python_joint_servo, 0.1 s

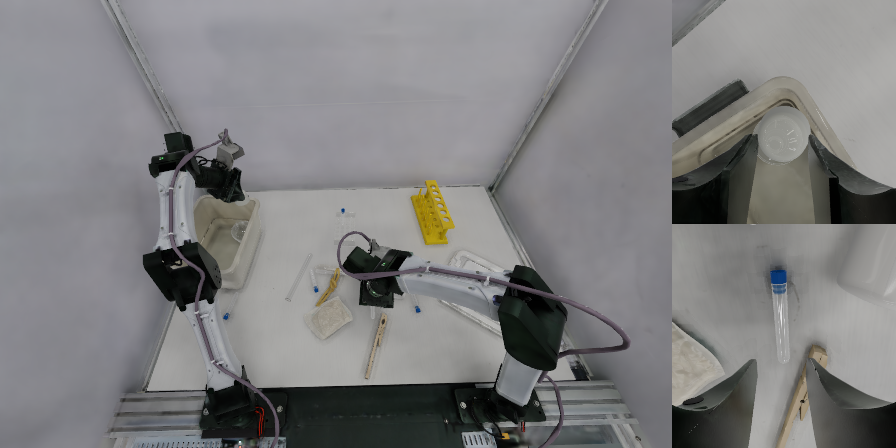R joints 52 107 78 -49 18 57, 245 -28 58, 36 -4 -93, -11 -99 0, 33. L joints 16 132 143 -67 39 44, 531 368 226, 60 -48 -64, -64 -77 -2, 35. Camera -76 73 802, 63 0 -77, -2 -100 -2
right.servo_j([0.912, 1.868, 1.353, -0.858, 0.318, 0.997])
right.gripper.move(0.033)
left.servo_j([0.280, 2.296, 2.500, -1.171, 0.683, 0.767])
left.gripper.move(0.035)

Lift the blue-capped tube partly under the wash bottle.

right.gripper.move(0.034)
left.servo_j([0.316, 2.272, 2.405, -1.161, 0.724, 0.819])
left.gripper.move(0.000)
